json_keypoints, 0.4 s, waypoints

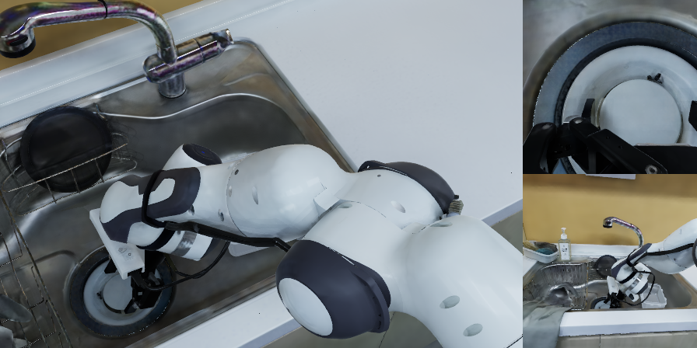R 667 306 71, -1 58 -81, 100 1 0, 88. Camera 91 341 1153, 50 -30 -81, -51 -86 0
{"arm": {"points": [668.0, 236.0, 168.2, 613.5, 305.5, 70.7, 721.3, 306.3, 70.6]}}

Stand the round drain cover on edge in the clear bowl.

{"arm": {"points": [667.0, 235.3, 169.8, 632.1, 304.7, 72.3, 700.1, 305.2, 72.0]}}
